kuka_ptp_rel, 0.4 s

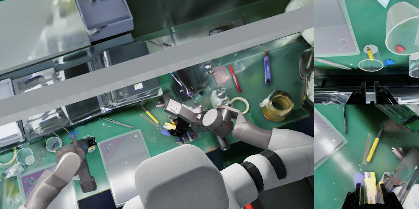R joints -16 59 -18 -126 43 46 -2, 336 -187 31, 47 36 -81, 60 -80 -1, 38. L joints -42 52 59 -119 66 -42 -62, 417 134 99, 47 -19 -86, 26 96 -7, 17. Camera -58 94 1329, 36 -19 -92, -47 -88 0

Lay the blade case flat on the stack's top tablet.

R: PTP_REL {A1 0.79, A2 -0.58, A3 -1.67, A4 1.57, A5 -1.22, A6 -1.11, A7 0.42}
R: GRIP(38.8)
L: GRIP(16.5)
